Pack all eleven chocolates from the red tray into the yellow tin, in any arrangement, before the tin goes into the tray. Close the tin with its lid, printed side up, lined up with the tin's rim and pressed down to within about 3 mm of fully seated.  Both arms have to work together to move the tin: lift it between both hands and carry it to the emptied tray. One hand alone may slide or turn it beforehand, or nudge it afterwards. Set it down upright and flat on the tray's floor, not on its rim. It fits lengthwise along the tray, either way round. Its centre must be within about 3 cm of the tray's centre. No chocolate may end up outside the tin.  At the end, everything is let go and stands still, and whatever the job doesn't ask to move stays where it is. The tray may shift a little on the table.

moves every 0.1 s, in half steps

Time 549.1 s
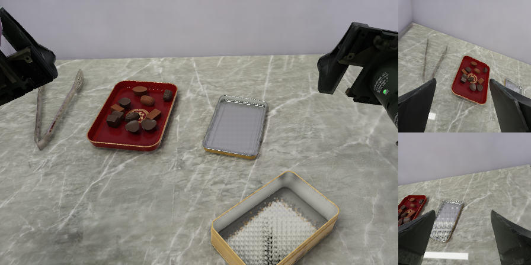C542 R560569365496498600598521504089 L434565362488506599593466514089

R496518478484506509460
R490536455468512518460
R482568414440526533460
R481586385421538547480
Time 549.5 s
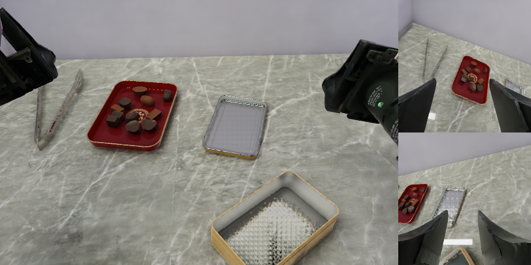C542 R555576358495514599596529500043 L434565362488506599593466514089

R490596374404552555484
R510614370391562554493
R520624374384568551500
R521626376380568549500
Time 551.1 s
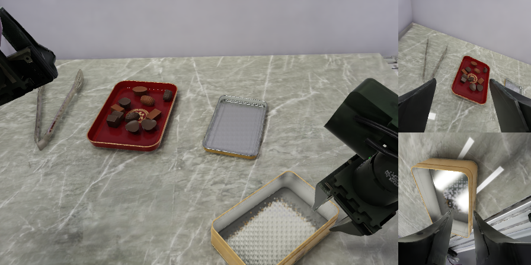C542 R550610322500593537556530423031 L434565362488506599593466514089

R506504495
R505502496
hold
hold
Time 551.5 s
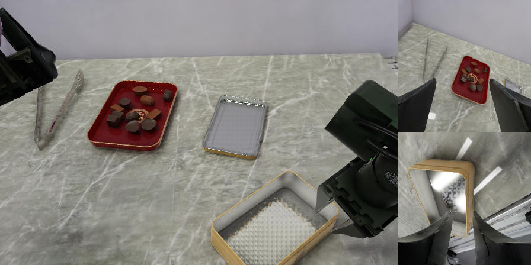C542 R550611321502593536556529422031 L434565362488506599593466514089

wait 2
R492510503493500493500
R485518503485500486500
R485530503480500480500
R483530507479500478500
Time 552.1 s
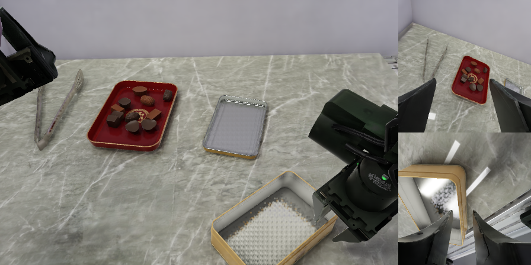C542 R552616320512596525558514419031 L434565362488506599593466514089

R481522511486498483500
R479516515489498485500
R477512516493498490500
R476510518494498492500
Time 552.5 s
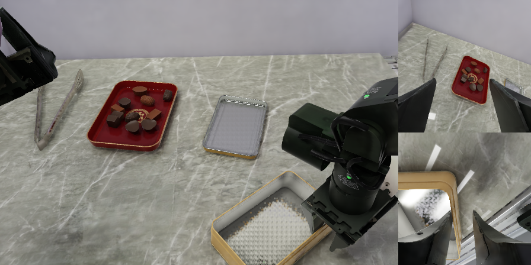C542 R552622319523596514558498419031 L434565362488506599593466514089

R477500519
R477490519505498504500
R478486518509498506500
R478484518509498506500
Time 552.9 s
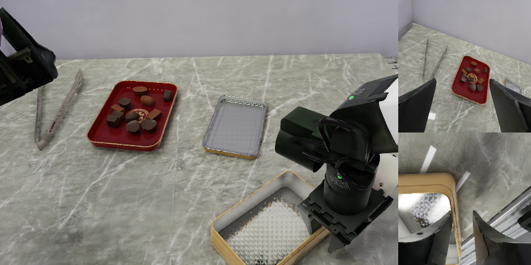C542 R551623320525596512558495419031 L434565362488506599593466514089

R478484518509498506500
R478484518509498506500
R482486516507498507500
R489490513505500504500
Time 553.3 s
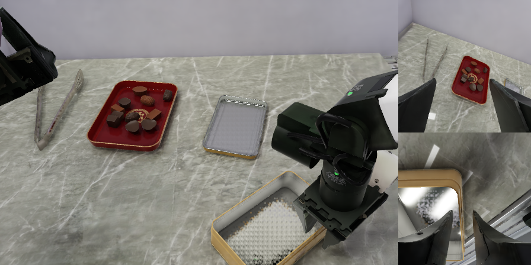C542 R549622321523596514559498419031 L434565362488506599593466514089

R496494508
R499496506
hold
hold
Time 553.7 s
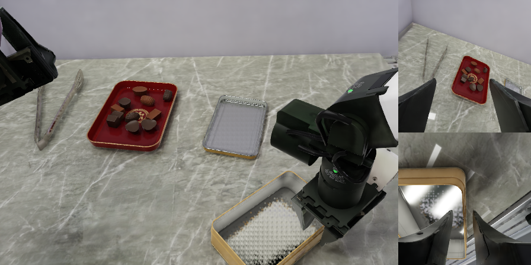C542 R548621322522596515559499419031 L434565362488506599593466514089

hold
R503500500502500499470
R503500500502500499470
R503500500502500499480
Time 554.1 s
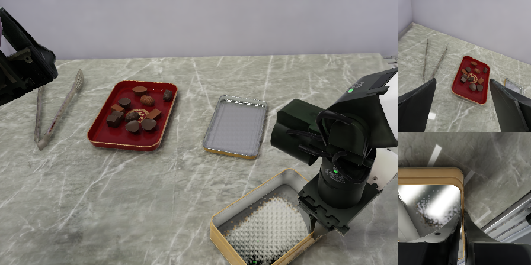C542 R548621322522596515559499419004 L434565362488506599593466514089

hold
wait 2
R489498505500494500497
R477496512500490500497
R445498527500478500497
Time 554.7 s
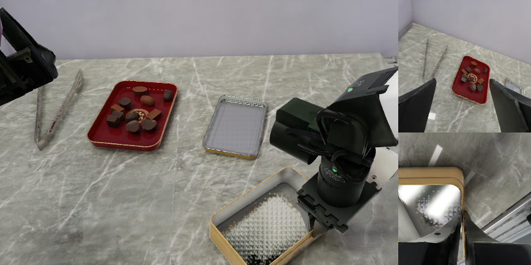C542 R547621323522596517560500420004 L434565362488507599593466514089

R419498541499468498497
R397502549499460498497
R390504552499456498497
R385502556500452500497
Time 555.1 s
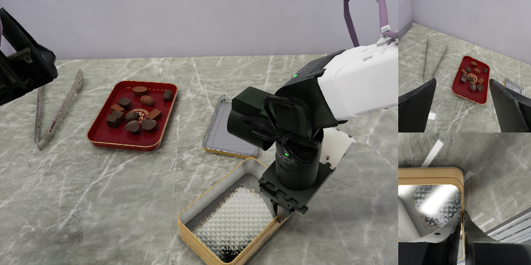C542 R533620330520596520571499430004 L434565362488507599593466514089

R385502556498450501497
R384504554498450501497
R385506553499450498497
R383506550499448498497
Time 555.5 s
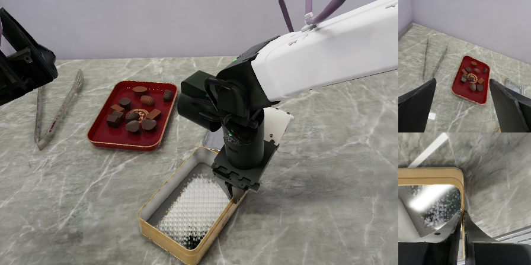C542 R515620340514596524584501446004 L434565362488507599593466514089

R384506547498448497497
R387506545498448497497
R390506542496448495497
R405508532494452492497
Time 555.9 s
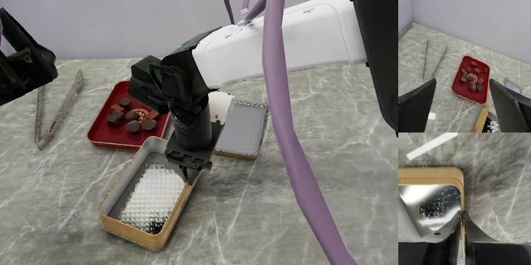C542 R495620350507595529594504465004 L434565362488507599593466514089

R417510525494456492497
R441512511491464491497
R460512502491470491497
R483514493491478491497
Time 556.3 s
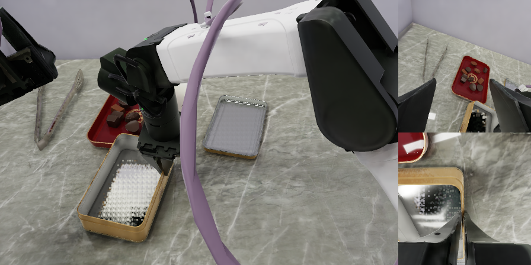C542 R485620355504595531598502479004 L434565362488507599593466514089

R493516487491484494497
R499516486491488494529
R498516487492490496529
R496516488492492499526
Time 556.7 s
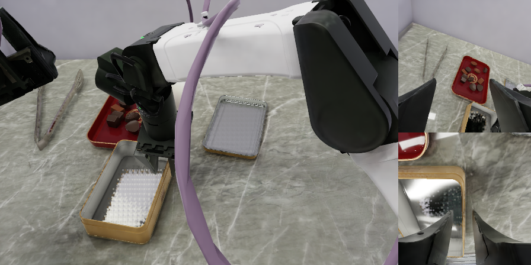C542 R485620355505595530598501481031 L434565362488507599593466514089

R496518488492492499500
R498518487492492499500
R496518488493494497500
R497514490494494499500
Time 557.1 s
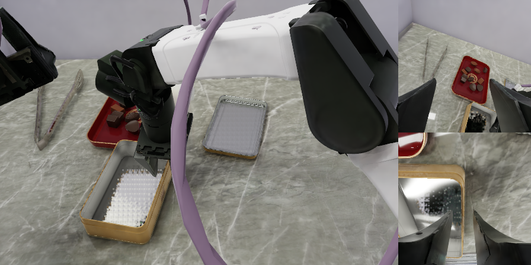C542 R485621354505596528599499484033 L434565362488507599593466514089

R497508492
R496500495
R499480498501500504500
R498462501505502506500
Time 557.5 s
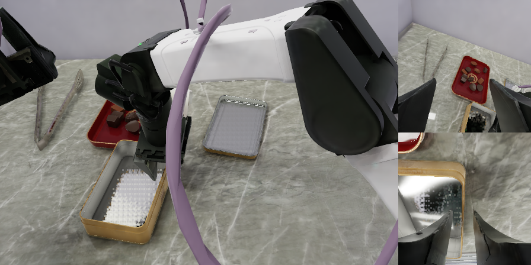C542 R485622353505596527599499485033 L434565362488507599593466514089

R503412500512502516500
R506362501518502524500
R550352491532502521494 L514516519487508507486
R593360485546502516494 L528532542474516512486
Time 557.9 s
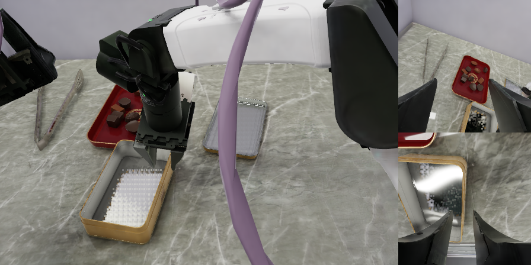C542 R488610351499595532599506486030 L435567363488509599593467514081

R643408476554504500495 L555558579449532522489
R658442487565506490500 L576564605435544530500
R661464497569508487500 L589564620429554534500
R664472502572508483500 L594570620424560535500
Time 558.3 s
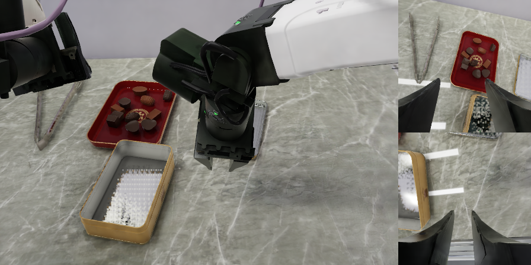C542 R513603343504586551599503488027 L444581381501545590598484507076

R661466505573510485500 L592572607424562535500
R656458508572510487500 L590566598426562534500
R625460513563510489500 L578558567437554528500
R599466515553510491500 L561550537446544524500
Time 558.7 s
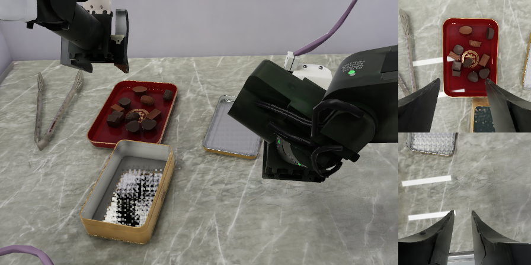C542 R536600339509569572599500488027 L456592400511573567599497486076

R556474519540508494500 L533530498463530517500
R531484519528508495500 L517506486479520508500
R516488518519506496500 L509494481491512504500
R512490516516506498500 L510486490496510501500
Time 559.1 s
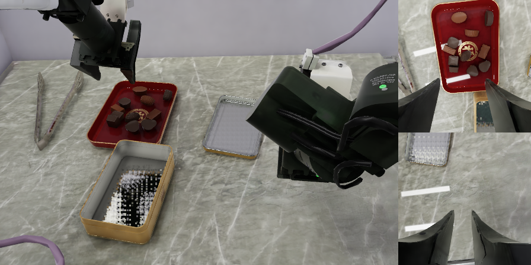C542 R540598340510562577599499488027 L457596399512582556598500479076

R512494513513506498500 L510482497500508500500
R512494513512506499500 L513480501502508499500
R511496509510506500500 L512482503503506498500
R507494507507504500500 L510486503
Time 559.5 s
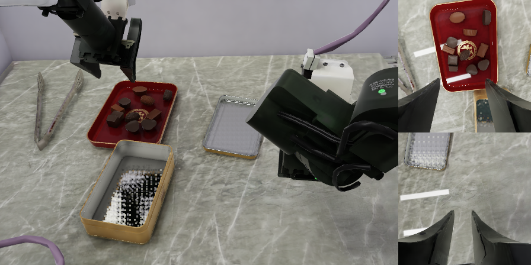C542 R541598341512559580599498486027 L458595399513582556597500476076

R506494505506504501500 L507492500
R502496503 L503494500
hold
L500496500
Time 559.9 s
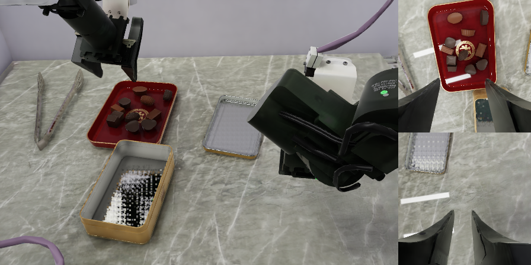C542 R541597342513557581599498485027 L459595399514582555597500475076

hold
hold
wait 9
L511512505498506501463
L520530508494514505463
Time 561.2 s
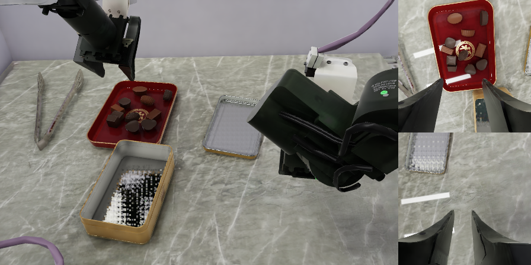C542 R541597342513557581599499485027 L459594399514582556597500475053

L542564517487530509473
L562598527478544514500
L569626527470550517500
L566640516466552517500
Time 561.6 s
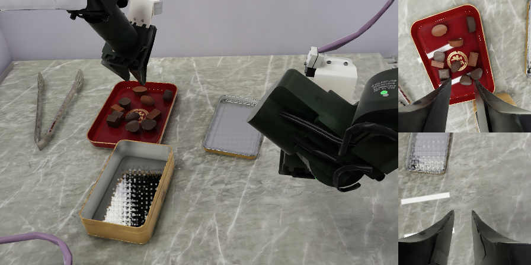C542 R541597342513557581599499485027 L468603404520585548591503458039

L547614500470544517500
L533582498477534512500
L515550494483522507500
L505534494488514504500
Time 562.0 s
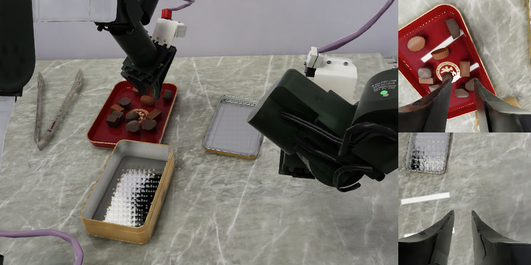C542 R541597342513557581599499485027 L474612406522589539583504445039

L497532490488508504500
L496534488488506504500
L496534488488504504500
L497534490490504503500
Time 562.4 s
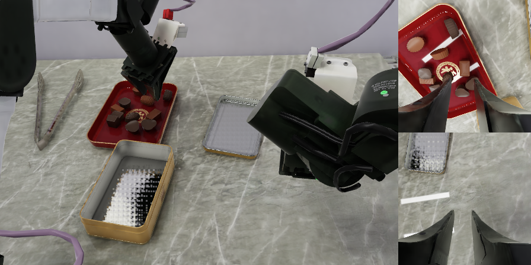C542 R541597342513557581599499485027 L474613406522590538582503443039

L497532490490502503500
L497524492491502501500
L498512497
hold
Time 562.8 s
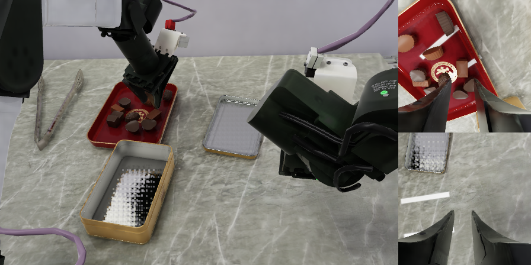C542 R541597342513558581599499485027 L474617404522592533581502442039

L498494504
L498494504
L498496501
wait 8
L498514501498500501500
L496530501497500502500
L497546500492500503500
L497562500491500504500
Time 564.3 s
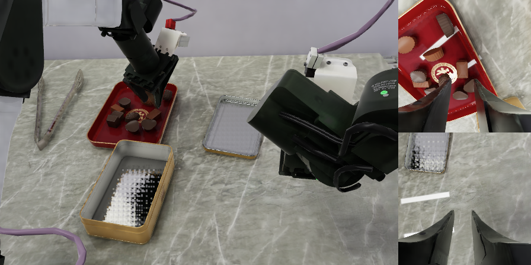C542 R541597342513558581599499485027 L474618404522592532581501442039

L498570497487500507500
L499566498489500505500
L498544501492500503500
L499526506
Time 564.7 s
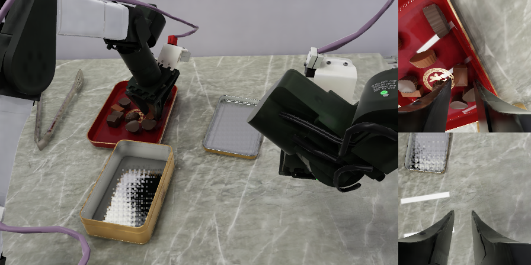C542 R541597342513558581599499485027 L474625403520594527581500442039

L500514507
L500512507
L502514506498500501494
L502514506498500501494
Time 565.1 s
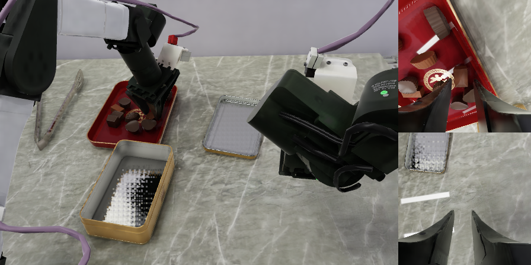C542 R541597342513558581599499485027 L474625404520594528581500442035

L501512504498500501489
L499512498498500501489
L499506498498500501489
L499502498500500500489
